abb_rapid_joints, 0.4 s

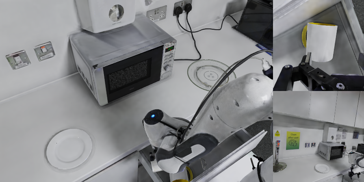R joints -1 -4 26 -160 -6 142 56, 294 113 -68, -17 -21 -96, 40 88 -26, 88. Camera -6 468 869, 58 -35 -73, -52 -86 0
MoveAbsJ [-0.8,-4.1,26.4,-159.8,-6.1,142.3,55.5], vmax, fine, tool0;
g_MoveTo 87.6;

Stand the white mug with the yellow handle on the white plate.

MoveAbsJ [-2.3,-2.2,25.4,-162.9,-6.7,145.3,57.5], vmax, fine, tool0;
g_MoveTo 87.5;
